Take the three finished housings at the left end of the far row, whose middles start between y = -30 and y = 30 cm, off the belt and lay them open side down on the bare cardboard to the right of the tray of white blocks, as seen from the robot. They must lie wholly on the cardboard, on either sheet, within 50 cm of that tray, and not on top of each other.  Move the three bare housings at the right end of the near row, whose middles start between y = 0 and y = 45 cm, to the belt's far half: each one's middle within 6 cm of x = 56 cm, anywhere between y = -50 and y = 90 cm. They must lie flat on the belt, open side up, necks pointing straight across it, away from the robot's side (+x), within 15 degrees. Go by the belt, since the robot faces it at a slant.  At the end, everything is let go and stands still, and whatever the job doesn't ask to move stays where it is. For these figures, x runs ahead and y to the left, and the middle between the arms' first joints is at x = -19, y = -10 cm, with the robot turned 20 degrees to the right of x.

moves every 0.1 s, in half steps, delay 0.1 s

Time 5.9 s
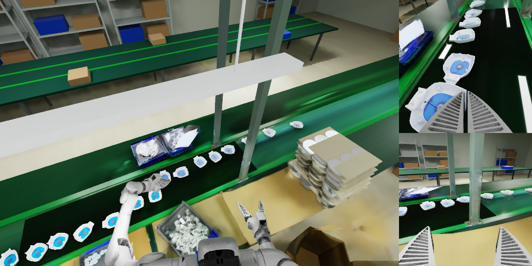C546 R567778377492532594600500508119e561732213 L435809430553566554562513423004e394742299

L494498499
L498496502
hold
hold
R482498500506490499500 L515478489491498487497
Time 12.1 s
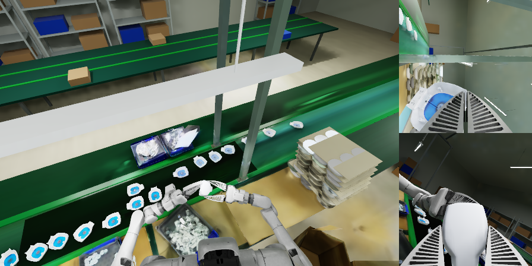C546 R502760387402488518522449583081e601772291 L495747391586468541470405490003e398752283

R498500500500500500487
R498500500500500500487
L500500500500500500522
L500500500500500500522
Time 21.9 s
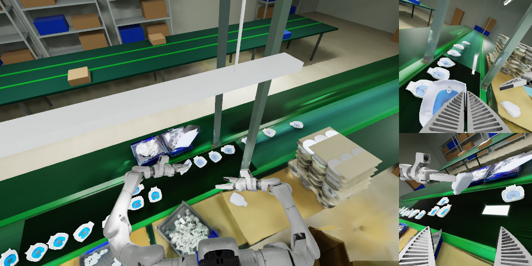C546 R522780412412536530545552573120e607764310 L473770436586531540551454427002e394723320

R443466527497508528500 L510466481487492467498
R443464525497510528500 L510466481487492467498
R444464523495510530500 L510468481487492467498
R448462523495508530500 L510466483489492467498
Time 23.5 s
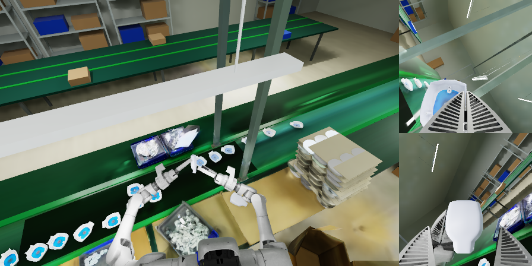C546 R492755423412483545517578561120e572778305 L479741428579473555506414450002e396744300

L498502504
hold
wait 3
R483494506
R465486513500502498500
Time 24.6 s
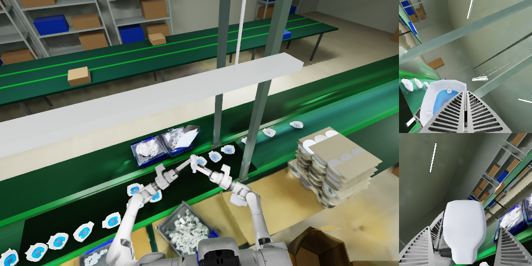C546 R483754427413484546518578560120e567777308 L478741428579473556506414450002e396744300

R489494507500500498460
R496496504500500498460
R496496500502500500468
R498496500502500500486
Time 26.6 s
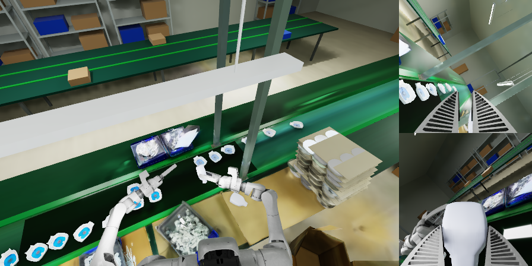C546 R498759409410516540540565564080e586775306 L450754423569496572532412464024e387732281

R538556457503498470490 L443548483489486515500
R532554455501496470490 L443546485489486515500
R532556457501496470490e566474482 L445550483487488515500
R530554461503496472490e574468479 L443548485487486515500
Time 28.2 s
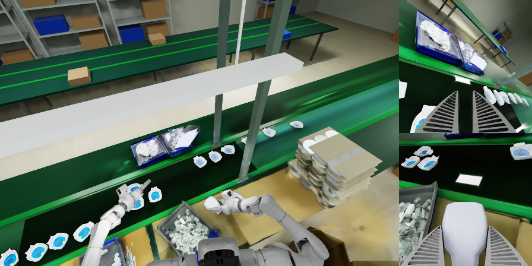C546 R514809379445578531566517573080e616758306 L402785413528541587572431510024e386724259

R511520511507496473490 L441540488491486515500
R509512515507496473490 L441538488491486515500
R501506514506496475490e471490576 L439538488491486515500
R498506518505498486490e495478550 L441536488491486515500
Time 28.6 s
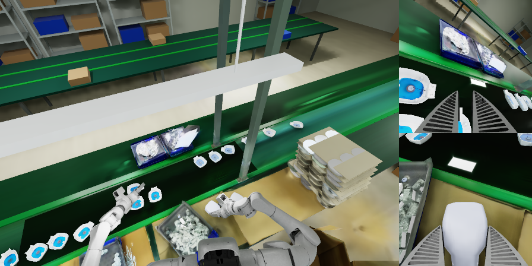C546 R515816376461587530565503576080e613757315 L389793410514550585577440522024e386723257

R503500532506502497490 L441538490491486515500
R505512515 L441538490491488515500
R502518504e516482502 L439536490491486515500
R500520498e522478502 L442532492491486515500
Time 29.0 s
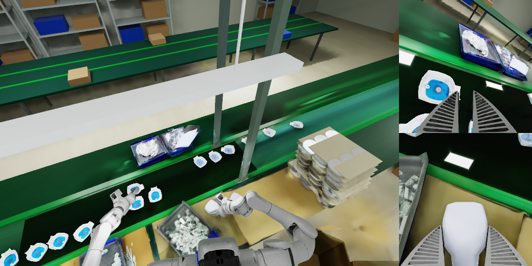C546 R515819379462587531565501576080e613755319 L378802408501557582580450534024e386723258

R505510513 L450526495491486515500
R501506510 L470510499495492510500e501510506
R500504504 L480504502497494510500e502510504
Re515478509 L476512498493488513500
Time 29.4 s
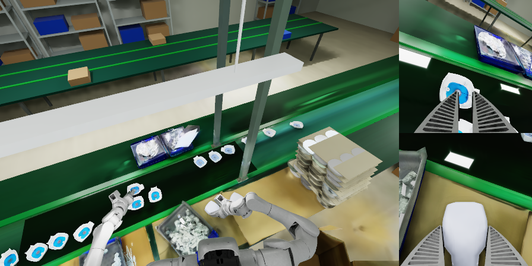C546 R516820380462587533565500576080e616752320 L371806406490561579581459542024e386724260

Re517474512 L478510500491486515500
R505494509 L482502504492488515500
R501496506 L481500506492488515500
L482500504492486515500
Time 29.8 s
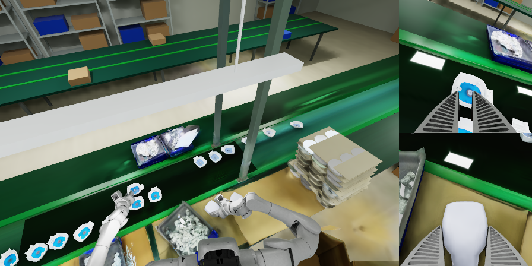C546 R516820381462587533565500576080e617750321 L367810405476565572580471553024e386725263

L487490509497492510500
Re511480509 L489490509499494508500
Re513478509 L486498503497492510500
R502494504 L487498505495492512500
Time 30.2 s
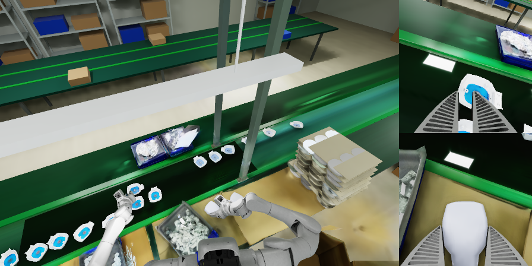C546 R516820381463587533565500576080e618749321 L365811404467566567578478559024e385726267

L485494507495492512500
L485490509497492510500
L485490509499492510500
L489492509499494508500
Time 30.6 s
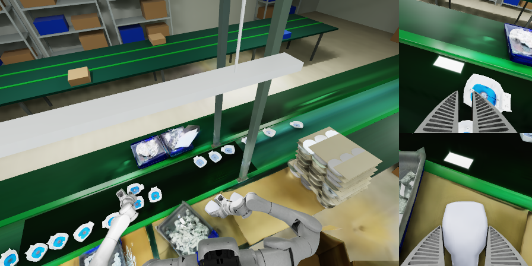C546 R516820381462587533565499576080e619748322 L362812404459566562575486565024e385727271

L493490509
Re506490505 L493490507
Re504490504 L494494501
R501496506 L496496502
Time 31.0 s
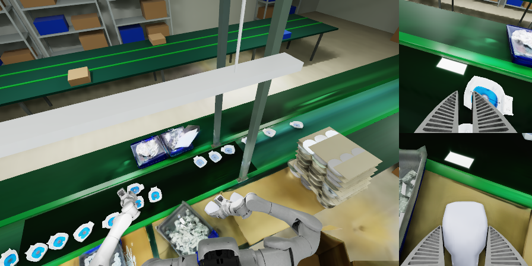C546 R516820380462587533565500576080e619747322 L362811405457566562575487565024e386728272

hold
hold
hold
hold
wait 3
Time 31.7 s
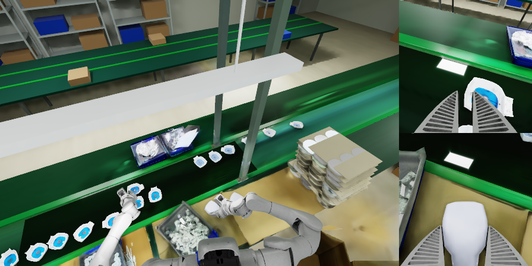C546 R516820381462587533565500576080e619747322 L362811405457566562575487565024e386728272

hold
R500500500500500500540 L495514506
R500498500500500500540 L491528511
R500498500500500500528 L492526517
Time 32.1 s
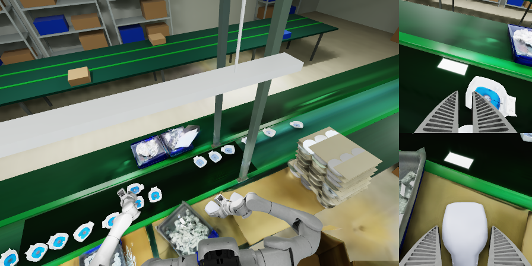C546 R516820381462587533565500576114e619746322 L361815405457566561575488565024e386729274

R500498498500500500506 L494522518
R500498498 L496518516
R500496500 L499516514
L501512510
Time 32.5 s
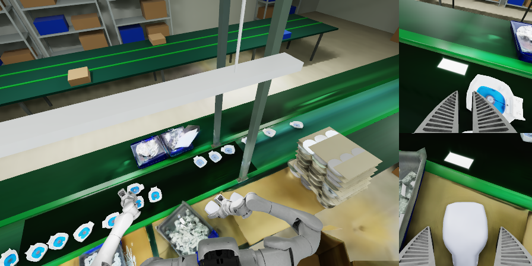C546 R516820380462587533565500576120e620746322 L359819408456566562575488566024e387731276

L501508508
Re504490504 L501504506500500498476
Re504490504 L504502504500500498476
R502496504 L506502501500502498494
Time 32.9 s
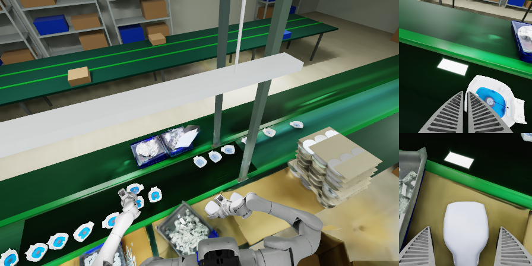C546 R516819381462587533565500576120e620746323 L359819409456565562574488566003e387732277

L506504499
L506504499
L506504501
R502476496 L504490500
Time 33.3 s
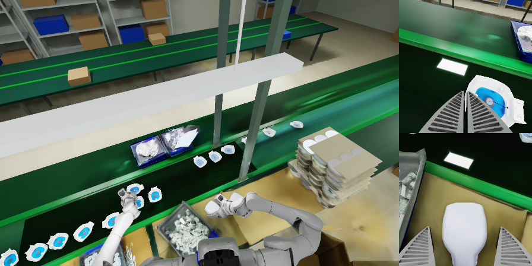C546 R516819381462587533565500576120e620744324 L359820409457565562575487565003e387732277

R505452494 L504476500
R512416501 L502450498
R516394500 L500434496
R513430507 L500460496
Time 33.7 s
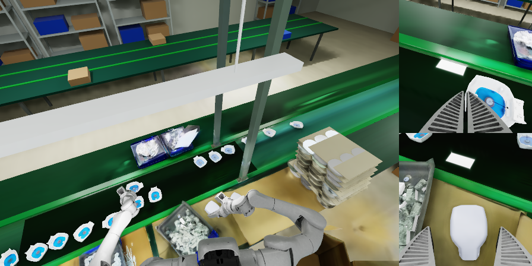C546 R517805377462587531565502576120e622740326 L359809409457565562574486565003e386729276

R509476513 L502494496
R504498504 L502504496
hold
hold
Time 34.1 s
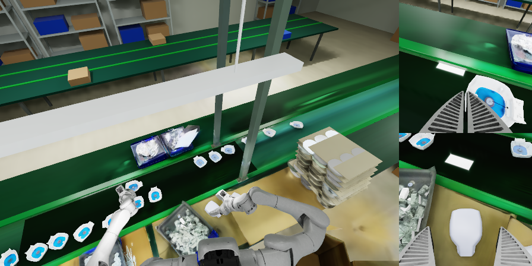C546 R518802378462587533565500576120e623736327 L359809409457566562575487565003e385726273

hold
R485486505491506511500 L524484498508508497497
R471474505484512523500 L547468496517516492497
R469470509481518526500 L559478488517520490497
R470476503477518528500 L562488482517520488497
R467476505477518528500 L562488484517518488497
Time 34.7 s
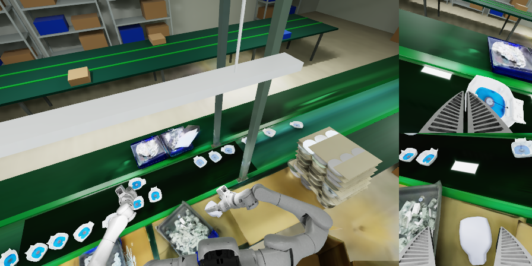C546 R511795379449582526570522568120e625734326 L370799410471558576581473552003e386726264

R469476507479518526500 L562488484517518488497
R467474507479518528500 L561480488519518488497
R469474505479518528500 L559480488519518488497
R469476505479518526500e498522480 L559478490519518488497
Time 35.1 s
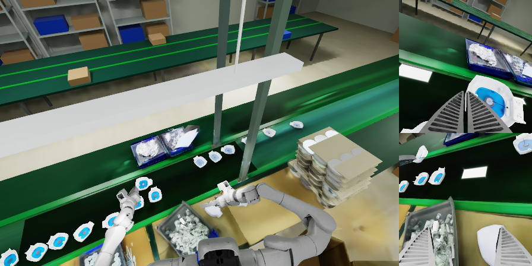C546 R503789380436574521570546554120e627735322 L384795408487549586584460535003e388728253

R469476505477516528500e494530479 L557476489521518490497
R464484495475516528500 L557472491521518490497
R466480501477518528500 L557472491521518488497
R465474505477516528500 L555470493521518488497
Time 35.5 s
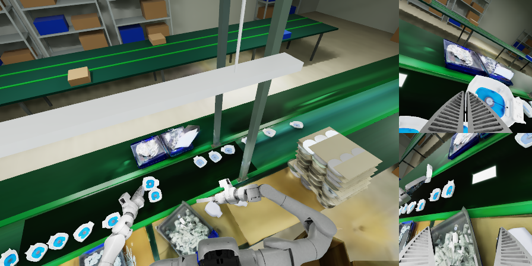C546 R496782381424563519564566538120e627738319 L397788407504535594584449516003e391730246

R471476507477516528500e492530479 L553474493521518490497
R469472509479518528500e490534475 L553472493521518490497
R466480499475518528500 L553472493521518488497e517528490
R466476501477516528500 L555470495521516490497e516530496
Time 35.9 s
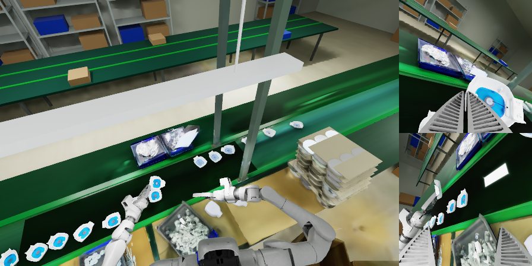C546 R489775383415550519553582520120e626743315 L410783406520520596580441496003e394733244

R467472505479516528500 L553466497521516490497
R469472507477516528500 L553464497521518490497
R469470507477516528500e483540470 L553464497521518490497
R469470507477518528500e479542468 L552462499523518490497
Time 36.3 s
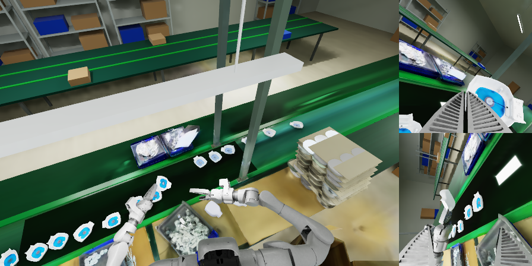C546 R483768384409535523536593503120e624748310 L423777404534505594573436476003e396739245

R470474503477518530500 L552462499523518488497
R470468503477516530500 L550460499523518488497
R471468505477516528500 L550458499523518490497
R471466507479516528500 L550456501523516490497
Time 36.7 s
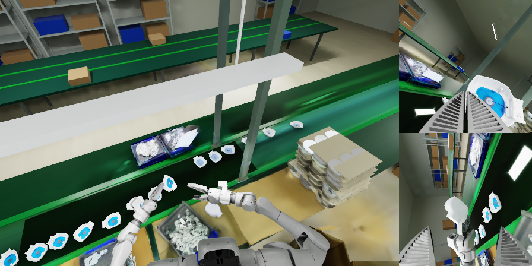C546 R477761386407520530516598485120e620756304 L435770403547487587562435457003e397744250

R471468505477516528500 L550456499523518490497
R476476502480514524500 L540460500521516492497
R484484500484510521500e471532467 L528466503516510496497e514528525
R488490499487508515500e475526471 L522472502513508495497e512524517
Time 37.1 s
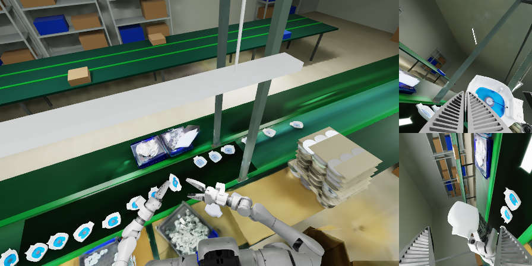C546 R472755387407508537497596472120e615762299 L444763403555473579553438442003e399750256

R492492501489508511500 L520480500509508495497
R496494502493506507500 L512488499506504499497
R492490501488508517500 L518482498513510495497
R488484503481514526500 L526476497519516490497
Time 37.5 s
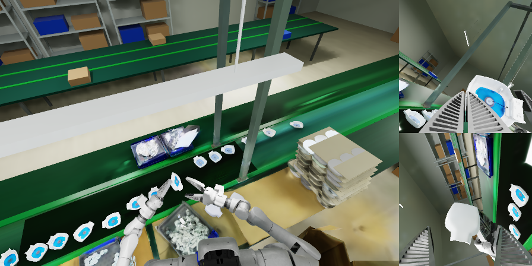C546 R471752388409502541487594467120e611765295 L448760402559466574547440435003e400753260

R490494499484510517500 L512478503513510495497
R496502498493502505500 L499488506
R498506498
R498504498
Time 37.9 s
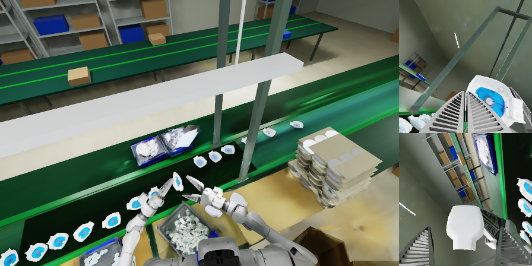C546 R470751388411498545479590462120e608768291 L450757402560461569542442430003e401755265

hold
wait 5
R483500510498498498500
R464498523496496498500
R461488532
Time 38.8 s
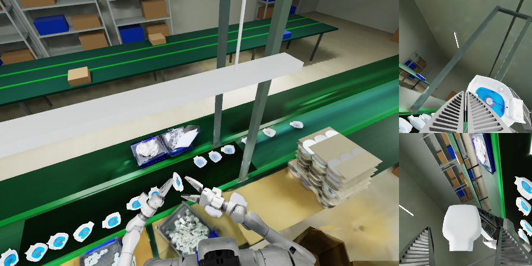C546 R466752389410500543481589459120e605769294 L450757402561461569542443430003e401755265

R461488528
R472492521
R480492518
R491496511502502498460
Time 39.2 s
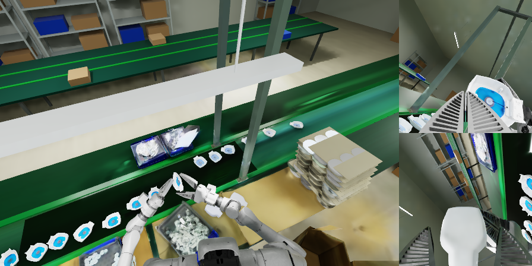C546 R460751393410500543480589459120e599772299 L450757402561461569542443430003e401755265

R499498508502502498460
R500498504502500500468
R500498502502500500483
R500498502502500500484
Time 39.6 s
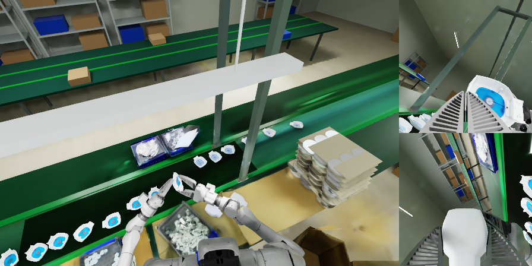C546 R459751393410500543480589459084e598772300 L450757402561461569542443430003e401755265

R500498502502500498484
L500500498500500498522
L500500498500500498522
L481502488500500500516
